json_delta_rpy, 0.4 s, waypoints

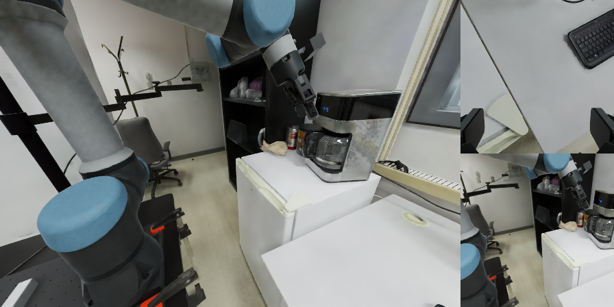R 515 -7 327, 30 -37 -88, -55 -82 16, 85. Camera 162 -291 416, 35 84 -42, 91 -41 -7

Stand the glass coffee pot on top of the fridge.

{"arm": {"position": {"x": 122.4, "y": 112.0, "z": -13.3}, "rotation": {"roll": -15.3, "pitch": -21.5, "yaw": 6.9}}}
